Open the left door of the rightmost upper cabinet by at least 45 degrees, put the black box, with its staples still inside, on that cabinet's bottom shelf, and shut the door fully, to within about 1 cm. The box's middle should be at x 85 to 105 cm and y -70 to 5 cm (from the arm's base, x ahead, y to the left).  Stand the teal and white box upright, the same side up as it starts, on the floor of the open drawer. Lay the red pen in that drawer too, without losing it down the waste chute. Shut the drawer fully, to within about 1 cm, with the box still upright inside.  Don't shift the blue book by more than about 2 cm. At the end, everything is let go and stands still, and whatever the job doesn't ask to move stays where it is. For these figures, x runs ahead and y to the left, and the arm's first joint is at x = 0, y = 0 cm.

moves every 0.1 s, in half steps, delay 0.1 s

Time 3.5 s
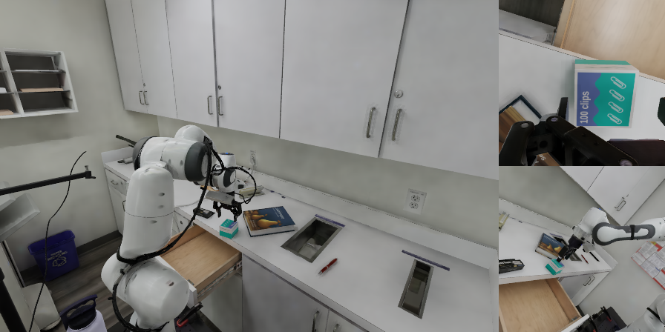C520 R473668508498600499409499542088e449550403

R514498510
R514500508
R514500508
R512500506
R508502506
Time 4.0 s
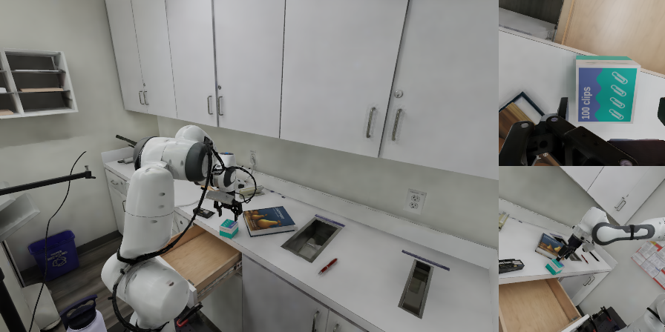C520 R474668509499600500410499543088e449551403

R506502504
hold
hold
hold
hold
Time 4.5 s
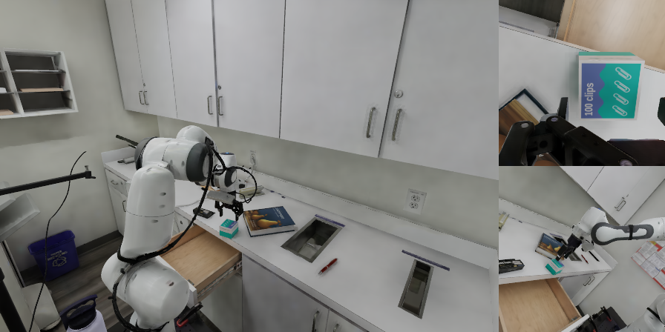C520 R475668509500600500410500544088e450551404

hold
R498506500
R498514500
R498534502
R498552502498502500500
R496568502
R496578502
R496572500
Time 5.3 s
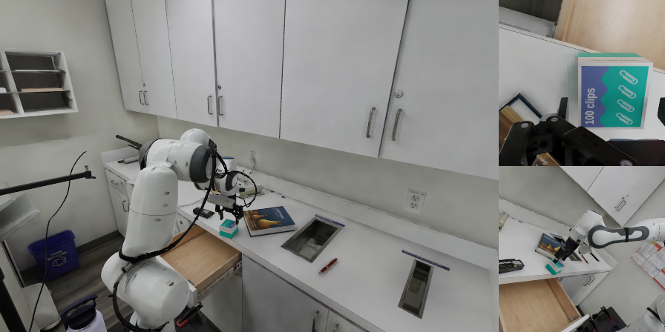C520 R475675510500600500410500544088e451553407

R496560500
R496540498
R494522496
R494510496500502498460
R494502496500502498460
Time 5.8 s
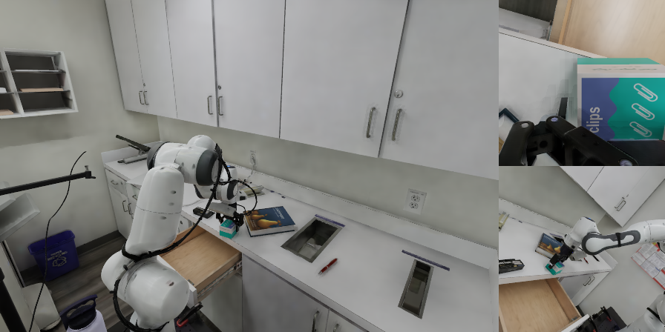C520 R475685510499600499411500545086e454557412

R494500496500500498460
R496500496500500500460
R496500494500500500460
R496500494500500500460
R496492494500500500460
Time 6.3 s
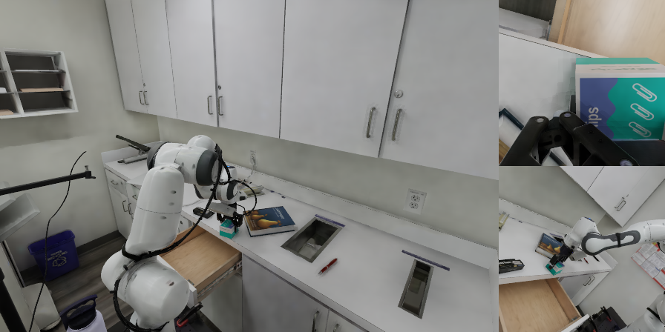C520 R475685511500600500411500545071e454557412

R496484494
R494462492
R494440492
R494422490
R492410486
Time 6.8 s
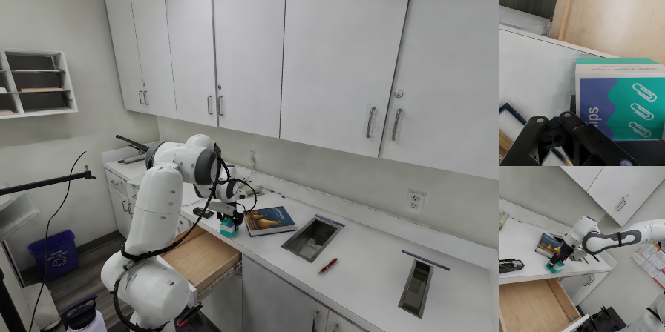C520 R476683511501600501411500545071e453556411

R488420484
R486434486
R484456488498500506490
R484474488498500506490
R484484490496498506490
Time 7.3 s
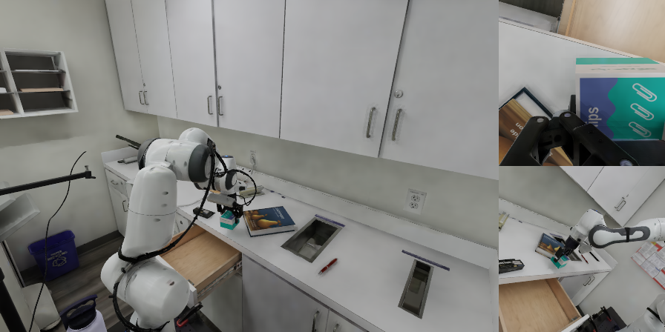C520 R476672511503600501411502545071e450552406

R484488488496498506490
R484488488496498506490
R484488490498500506490
R486486492498498506490
R490488494
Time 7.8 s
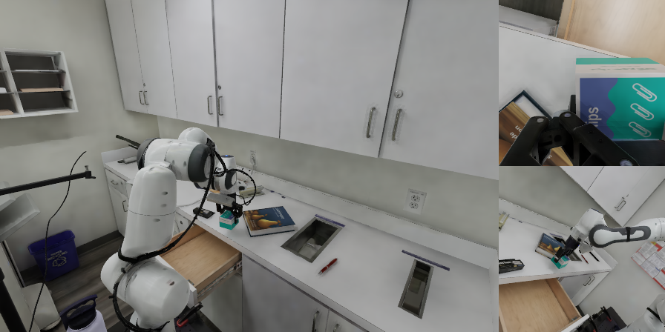C520 R475672510501600500411501546071e450552406

R496492496
hold
hold
hold
R502504500
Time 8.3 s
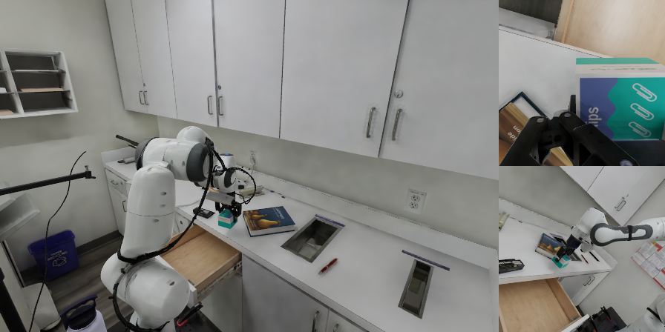C520 R474670509500600500411500545071e449551405

hold
hold
hold
hold
hold
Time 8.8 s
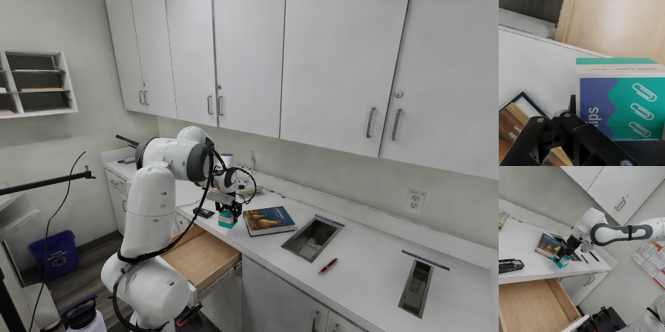C520 R474670509500600499411500545071e449551405

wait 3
R490506502500504500490
R478508501500506500490
R446516498500514500490
R416522498502522498490
R376528496502532498490
R346530494504538498490
R328526491504542496490
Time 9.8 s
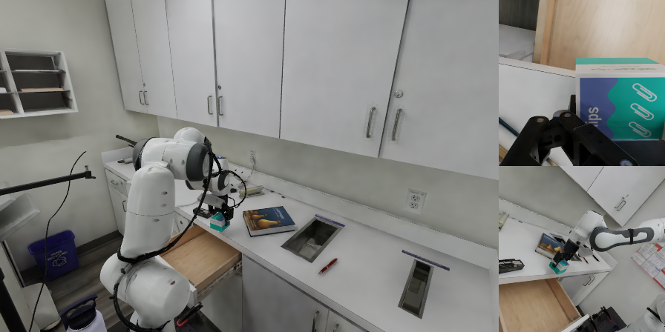C520 R461674509498600498415499553071e447551406

R324520487504544496490
R340532485504540494490
R360546486504536494490
R394576489504528494490
R422606494504522494490
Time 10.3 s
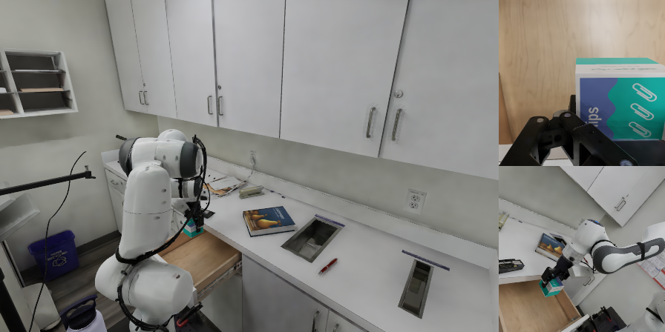C520 R428682506497600498429499571071e439552409

R452630501504514494490
R474644507502508494490
R492634512502506494490
R500620514504504494490
R503598520504502494490
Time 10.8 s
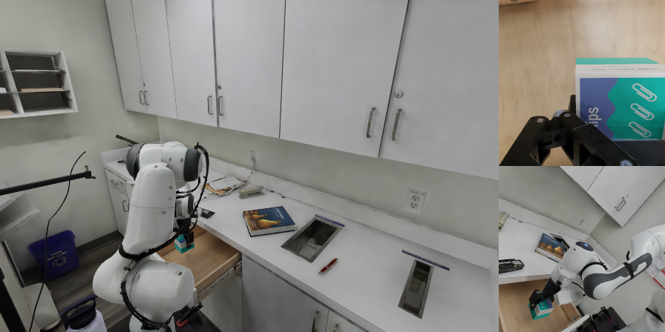C520 R418704503497600498434500575071e438560419

R503580524504502494490
R503564524506502494490
R503554524506502492490
R503544522506502492490
R503536520504500492490
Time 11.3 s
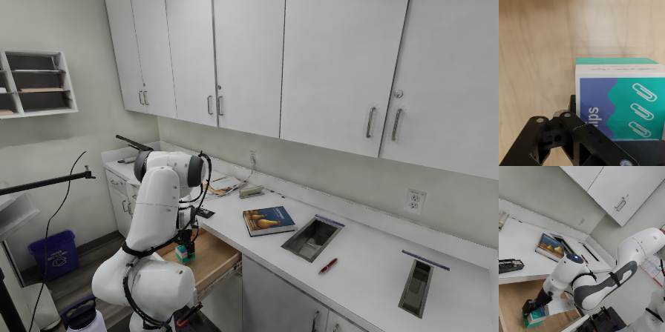C520 R418718503497600498435500576071e438568428

R503528520504500494490
R505520518504500494490
R505514518506500494517
R506510516506500492517
R506506516504500492517
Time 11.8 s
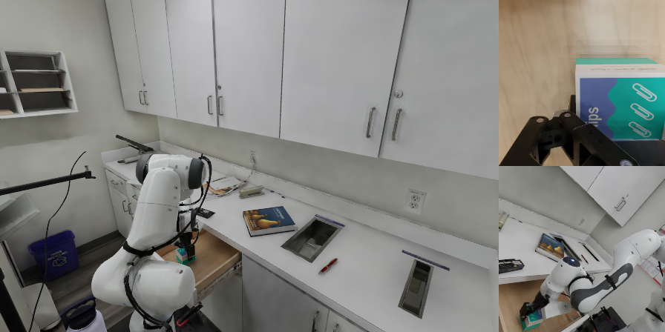C520 R418722504497600498435500576073e437571430

R506504514504500492512
R506506514504502494500
R506506512504502494500
R504506510504500494500
R500506506
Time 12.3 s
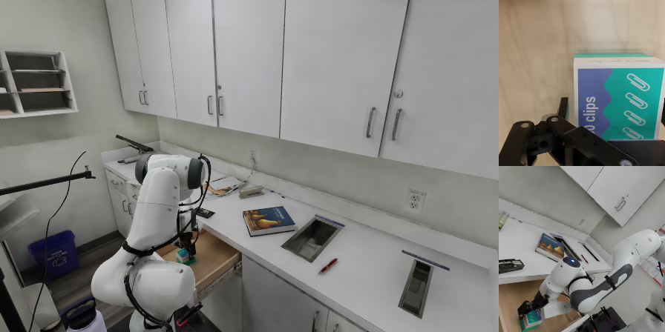C520 R419722505498600499435500576088e437571430

R500504504
hold
hold
hold
hold
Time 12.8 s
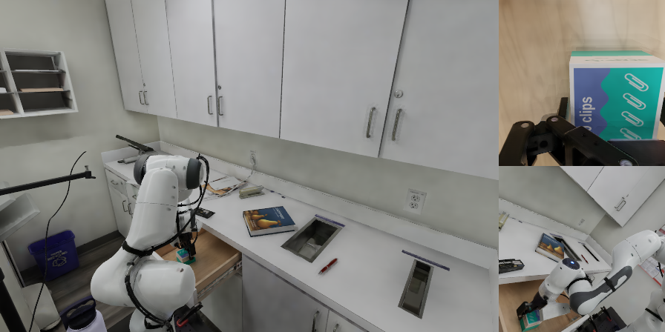C520 R419723506500600500435500576088e435571430

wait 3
R500488498
R500476498
R500444498
R500412496
R498368492
R499334482
R507318470494500502500
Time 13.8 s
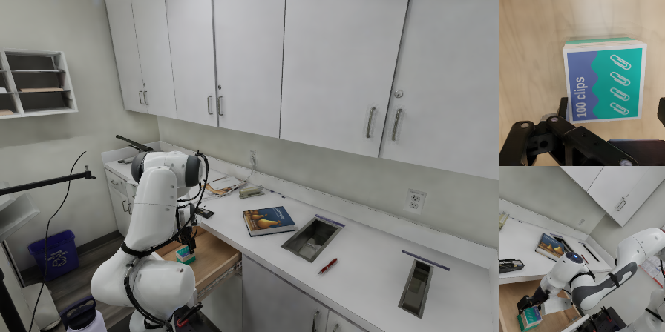C520 R419713510501600503435499576088e436566426

R517314458492500504500
R544336443492498504492
R566360434494498504492
R600396423494498504483
R622420415494496506490
